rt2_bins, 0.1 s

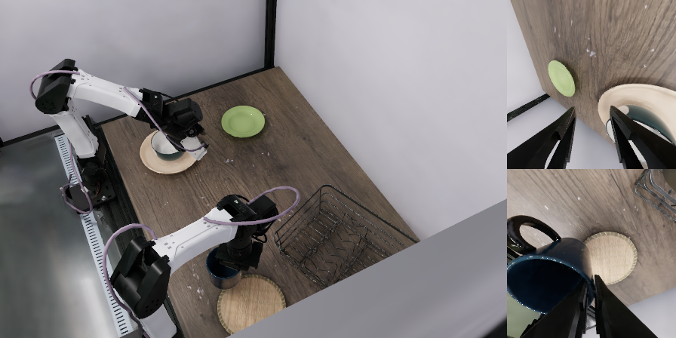R 251 -230 134, 0 0 -100, 75 -66 0, 7. L 325 235 114, 52 19 -83, -83 -14 -55, 45. Camera 38 -725 1232, 28 55 -79, 89 -45 0

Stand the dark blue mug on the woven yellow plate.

0 130 111 130 128 126 113 255 136 127 111 133 112 147 126
